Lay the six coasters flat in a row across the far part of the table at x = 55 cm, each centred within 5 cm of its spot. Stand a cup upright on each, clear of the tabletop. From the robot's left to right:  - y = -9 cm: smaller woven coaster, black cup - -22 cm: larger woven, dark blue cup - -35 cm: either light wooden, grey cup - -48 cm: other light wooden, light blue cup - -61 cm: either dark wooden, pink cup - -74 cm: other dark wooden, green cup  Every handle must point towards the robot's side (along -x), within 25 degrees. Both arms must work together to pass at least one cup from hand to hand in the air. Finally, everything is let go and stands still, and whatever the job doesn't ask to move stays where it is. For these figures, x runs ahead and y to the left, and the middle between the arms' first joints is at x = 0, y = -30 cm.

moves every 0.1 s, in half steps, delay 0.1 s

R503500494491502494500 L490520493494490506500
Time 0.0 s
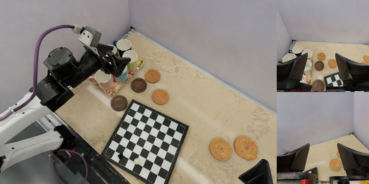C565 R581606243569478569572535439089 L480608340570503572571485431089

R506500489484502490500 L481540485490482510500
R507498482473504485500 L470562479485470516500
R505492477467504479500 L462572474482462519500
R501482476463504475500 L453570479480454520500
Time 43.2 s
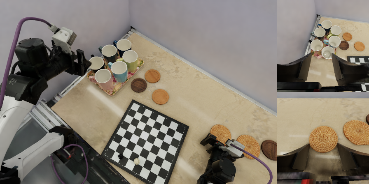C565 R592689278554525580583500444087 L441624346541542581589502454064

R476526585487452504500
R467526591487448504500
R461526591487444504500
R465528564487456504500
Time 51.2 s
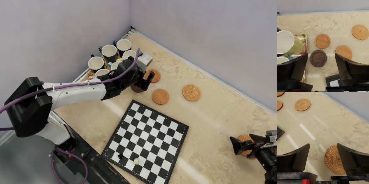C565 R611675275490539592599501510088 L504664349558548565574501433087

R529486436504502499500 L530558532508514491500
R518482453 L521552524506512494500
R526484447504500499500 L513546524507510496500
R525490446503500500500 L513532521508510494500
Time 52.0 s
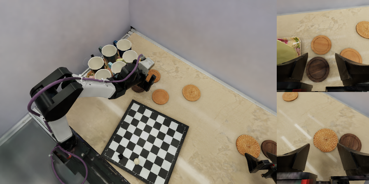C565 R624677257500539592600498501088 L509678356565544562569500427087

R508502474501498504500 L509536508504504496500
R510502476 L506536508
R505496486503498506500 L503524506
R500490494504496504500 L503518506
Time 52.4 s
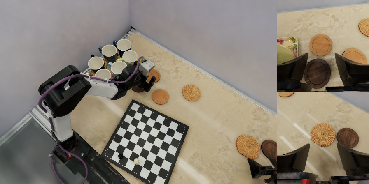C565 R626680252501541591600499499088 L510683357566543561568500426087

R496484504504494501500 L503518506
R494482506504494501500 L503522506
R493482507506494503500 L501526504
R494482509506494503500 L503524506
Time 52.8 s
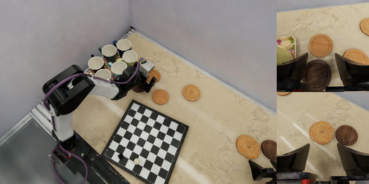C565 R626680251501540591600499499088 L510685357567543561568500426087

R496484507504494501500 L504520507
R497488506 L503514506
R497494503 L503508506
R496500501 L503500506
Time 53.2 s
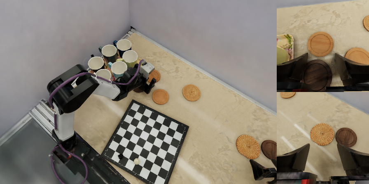C565 R626678252499539592600500501088 L510688357566543561568500426087

L503498506
L503500506
L501502504
L501502504
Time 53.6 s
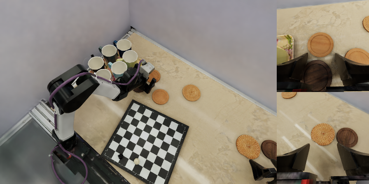C565 R626678252498539592600500502088 L511688358567542561567500426087

hold
hold
hold
hold
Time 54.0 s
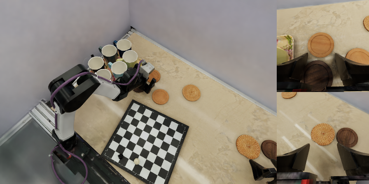C565 R626678252498539592600500502088 L511688358567542561567500426087

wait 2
L500508503
L497516506
L506520511
L512522517
L517524520
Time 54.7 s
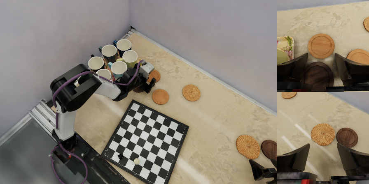C565 R626678252498539592600500502088 L512688360568539562567501426087

L519528518494498506500
L517528517493498507500
L516528515492498509500
L507518507492498509500
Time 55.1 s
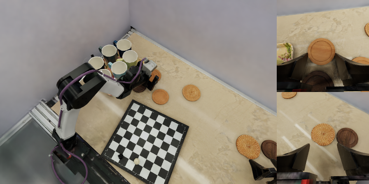C565 R626678252498539592600500502088 L516688364569537563567501426087

L499508499490498510500
L493508493490498510500
L491510492492498509500
L491510492492498509481
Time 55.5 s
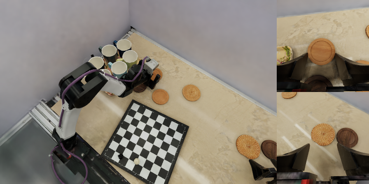C565 R626678252498539592600500502088 L517688365569537562567501426088

L491510492492498509481
L491510492492498509482
L491510492492498509482
L490510490492498509482
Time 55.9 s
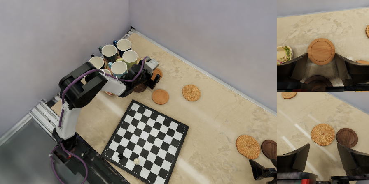C565 R626678252498538592600500502088 L517688365569538562567501426087

L486476486493498507490
L480444480493500507490
L495416473496502504490
L517394469500504500490
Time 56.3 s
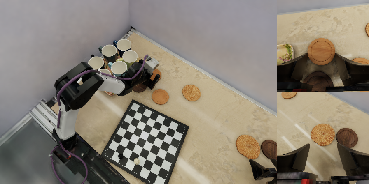C565 R626678252498538592600500502088 L515684363566544560567501426087

L555392450504508496490
L585400433504514496490
L598414425504514493490
L590426431504512493490
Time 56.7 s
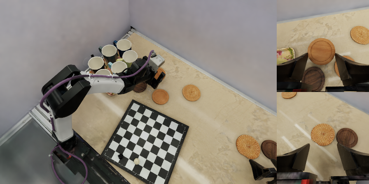C565 R626678252498538592600500502088 L524672353570545555561501421087

L576432445504508493490
L553440471506502491490
L558440470506502489490
L565444462506504489490
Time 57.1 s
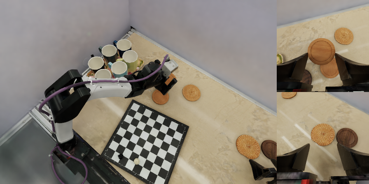C565 R626678252498538592600500502088 L533668345572547551557502418087

L579446451506506489490
L570452460504506487490
L572468458504506490490
L567490460501506493490
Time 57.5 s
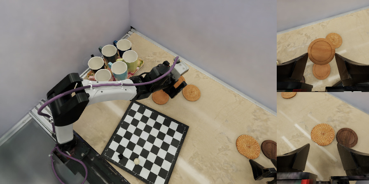C565 R626678252498539592600500502088 L542660337577544547552501415087

L577496452501506496490
L567500457500506494490
L570502454500508494490
L572504455501506493490
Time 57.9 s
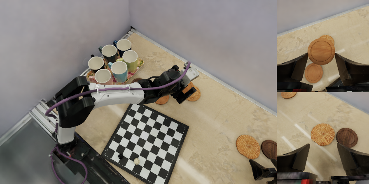C565 R626678252498539592600500502088 L551661330578545543547501412087

L581506451503508491490
L570506457503506491490
L570512451501508493490
L572512455501506493490
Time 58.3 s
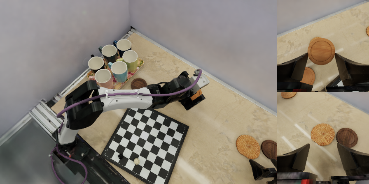C565 R626678252498539592600500502088 L559663322580546538542501409087

L583512452501506490490
L567514457503504491490
L567522451501506493490
L567524451501506493490
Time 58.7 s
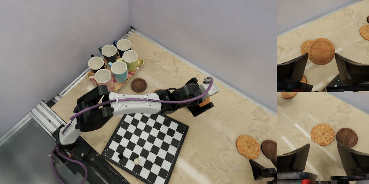C565 R626678252498539592600500502088 L568666315582546534538502407087

L579524451501508490490
L565520460501506490490
L563532455500506492490
L560536458500506492490
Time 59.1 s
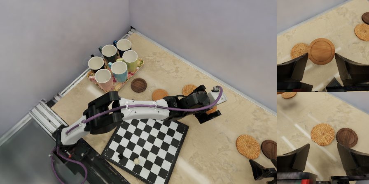C565 R626678252498539592600500502088 L576670309584546530533502406087

L565534460501504490490
L556536460500504492490
L543524467500502492490
L535518478500502492490
